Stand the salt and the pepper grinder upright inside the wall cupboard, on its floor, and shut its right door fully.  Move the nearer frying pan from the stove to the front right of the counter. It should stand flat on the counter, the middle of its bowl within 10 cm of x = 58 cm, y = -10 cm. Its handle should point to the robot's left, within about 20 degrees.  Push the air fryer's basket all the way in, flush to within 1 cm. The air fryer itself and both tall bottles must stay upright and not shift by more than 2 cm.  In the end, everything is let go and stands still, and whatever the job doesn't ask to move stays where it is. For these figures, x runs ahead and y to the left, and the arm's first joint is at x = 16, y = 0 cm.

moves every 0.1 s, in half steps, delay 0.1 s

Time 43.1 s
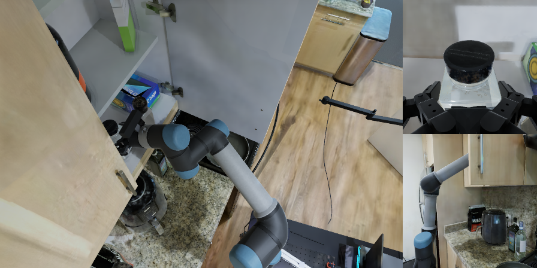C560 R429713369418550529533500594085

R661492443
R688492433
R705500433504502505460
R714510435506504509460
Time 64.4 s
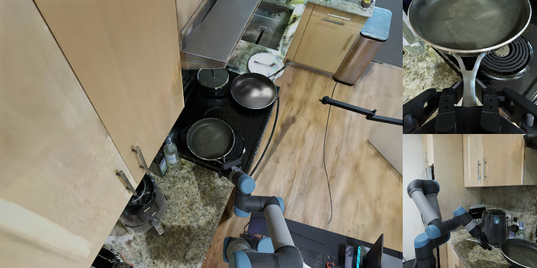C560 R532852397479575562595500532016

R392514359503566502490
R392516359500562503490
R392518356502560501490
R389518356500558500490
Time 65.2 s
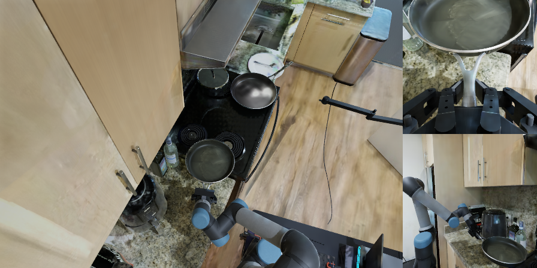C560 R506857363512577563598501481016

R388528351501554498490
R386534347501556498490
R395558358501550498490
R405582372501546498490
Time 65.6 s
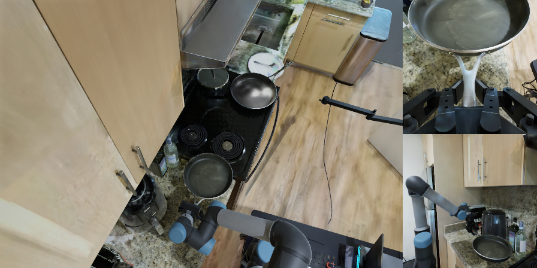C560 R493861345525578558591501459016

R430610405501534498490
R452632436501522498490
R472638463501512498490
R484638481501506498490
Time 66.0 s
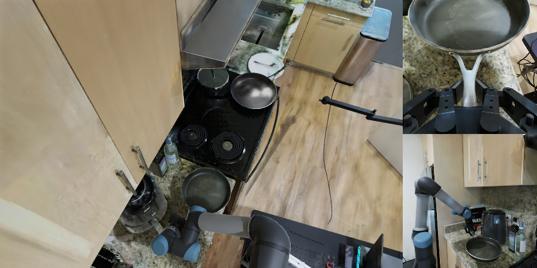C560 R485874334533577554585501447016

R491616491
R496596495
R500574497
R501558498
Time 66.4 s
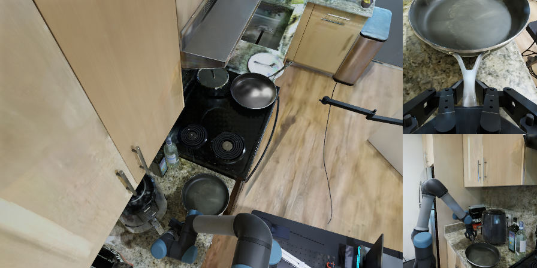C560 R484887333534577554584501446016

R501540498
R501528498
R501518498
R501512498
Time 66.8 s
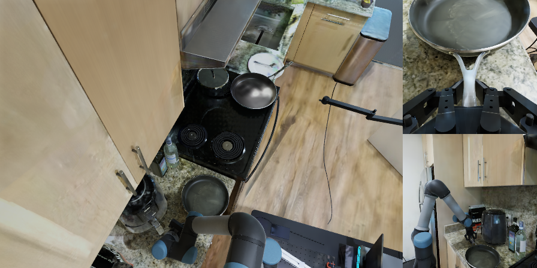C560 R484891333534577554584501446016

R501510498
R501508498
R501506498
R501504498
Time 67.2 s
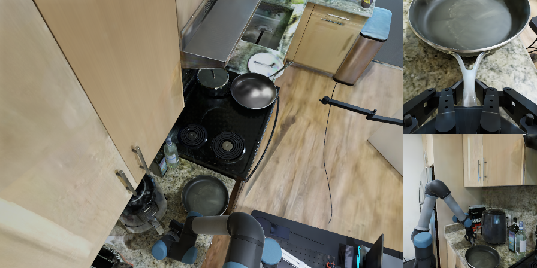C560 R484892333534577554584501446015

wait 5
R500500503
R502502501
R502504501
R499506502
R499508502
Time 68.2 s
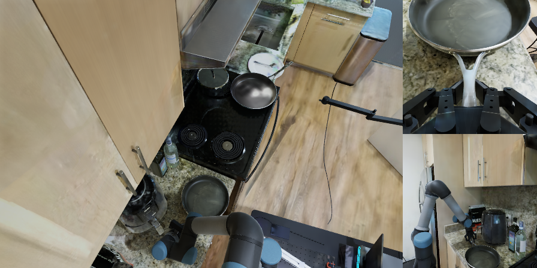C560 R484893333534577554584500446014

R499508502
R499508502
R499508502
R499508502
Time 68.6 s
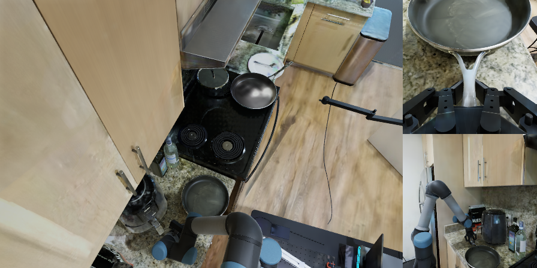C560 R484894333534577554584500446013

R500508500
R500508500
R500508500499500502490
R499508502499500502492
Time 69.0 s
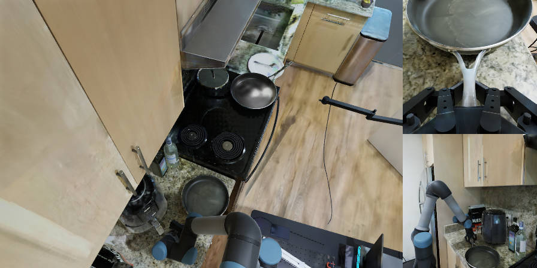C560 R484894333534577554584500446008

R499508502499500502492
R499508502500500500492
R499510502
R502510501
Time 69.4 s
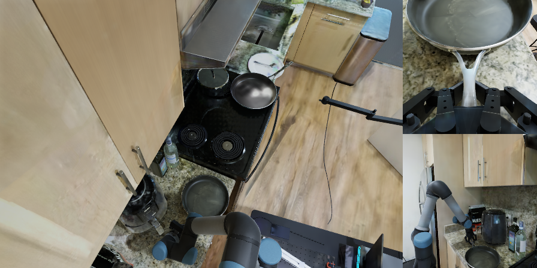C560 R484895333534577554584500446008

R500510500
R500506500500500500494
R500506500497500500494
R500504500497500500494
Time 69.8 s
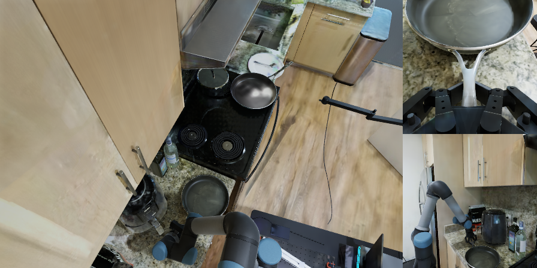C560 R484896333534577554584500446006

hold
hold
hold
hold
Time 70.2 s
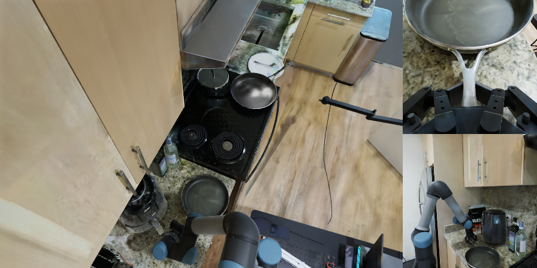C560 R484896333534578553584500446005

hold
hold
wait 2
R500500500501500498540
R500498500501500498540
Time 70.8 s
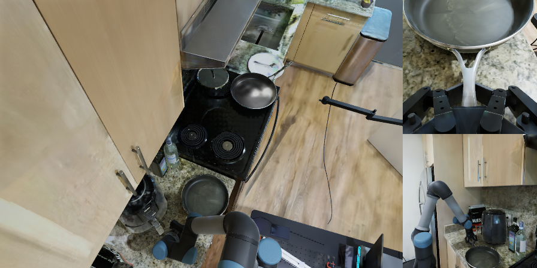C560 R484896333534578553584500446004

R500498500501500498540
R500496500502500501540
R498494499502500501530
R498492499502500501515
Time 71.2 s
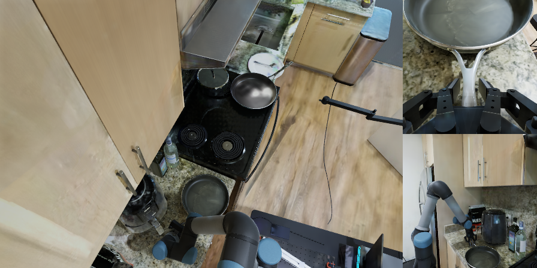C560 R484896333535577553584500446044

R498476496
R497458493
R500414480
R499372467503500500500
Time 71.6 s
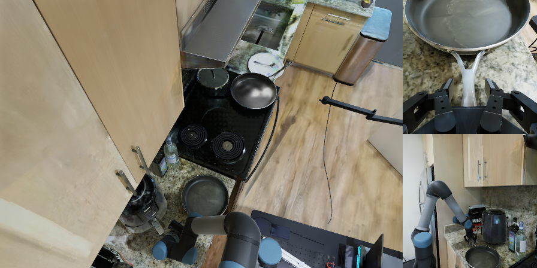C560 R485893333535577554584499446047

R504342446508500496500
R509324430513500492500
R509344433516500492500
R509368440515500493500
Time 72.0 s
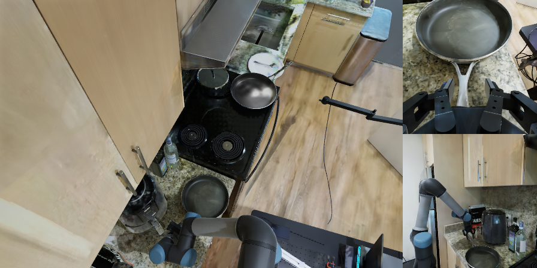C560 R485876326537574556584499446047

R506408457511500495500
R503442472506500499500
R501466486
R499480492
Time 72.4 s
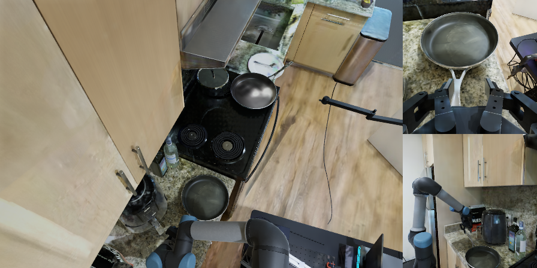C560 R486866322539571559584499446047

R498488496
R497492498
R497494498
R497496498
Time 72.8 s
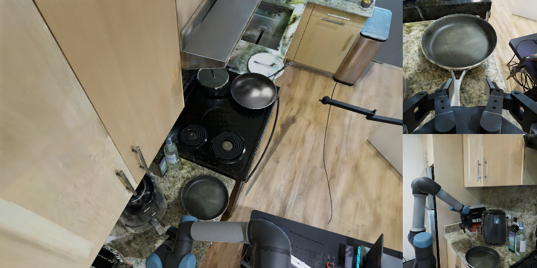C560 R486864321539571559584500446047

hold
hold
hold
hold
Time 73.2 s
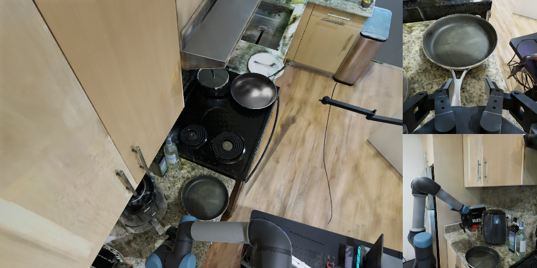C560 R486864321538571559584500446047

hold
hold
hold
hold
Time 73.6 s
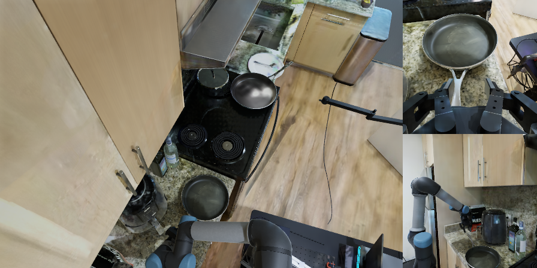C560 R486864321538571559584500446047

hold
hold
hold
hold
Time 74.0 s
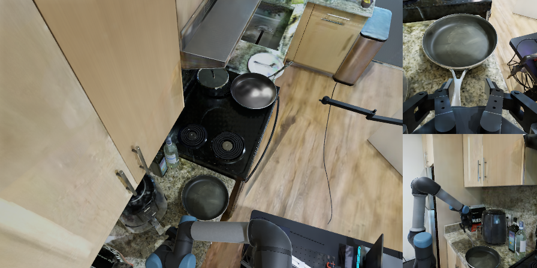C560 R486864321538571559584500446047

hold
hold
hold
hold
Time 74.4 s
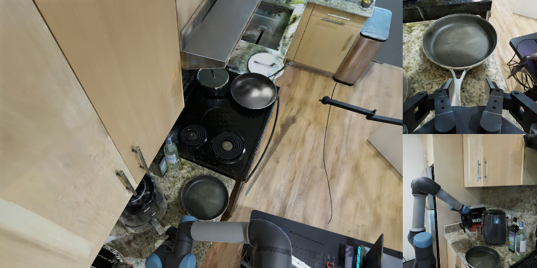C560 R486864321538571559584500446047

done
